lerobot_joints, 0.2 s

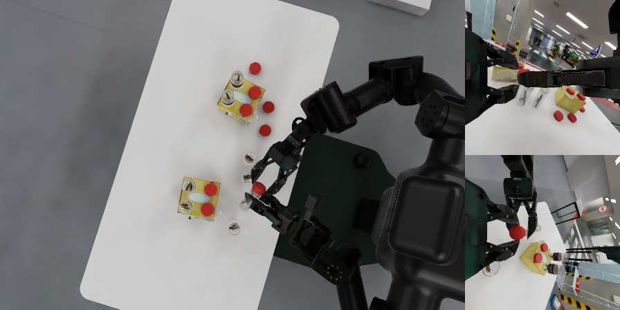R joints -8 -34 27 -133 -34 61 21, 353 31 148, 27 78 -56, 87 -45 -20, 42. L joints 13 35 -50 -136 -48 50 -1, 374 57 124, 88 -29 -38, -47 -39 -79, 39. Camera 441 39 1372, 2 -6 -100, -95 -31 0
{"right_j1.pos": -8.1, "right_j2.pos": -33.8, "right_j3.pos": 26.8, "right_j4.pos": -133.4, "right_j5.pos": -34.0, "right_j6.pos": 61.0, "right_j7.pos": 21.0, "right_grip.pos": 44, "left_j1.pos": 13.2, "left_j2.pos": 35.2, "left_j3.pos": -50.5, "left_j4.pos": -135.7, "left_j5.pos": -47.8, "left_j6.pos": 49.6, "left_j7.pos": -0.6, "left_grip.pos": 41}

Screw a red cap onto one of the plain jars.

{"right_j1.pos": -3.6, "right_j2.pos": -12.4, "right_j3.pos": 7.1, "right_j4.pos": -130.1, "right_j5.pos": -49.9, "right_j6.pos": 85.6, "right_j7.pos": 8.0, "right_grip.pos": 39, "left_j1.pos": 13.1, "left_j2.pos": 35.0, "left_j3.pos": -50.5, "left_j4.pos": -135.6, "left_j5.pos": -48.0, "left_j6.pos": 49.8, "left_j7.pos": -0.4, "left_grip.pos": 25}
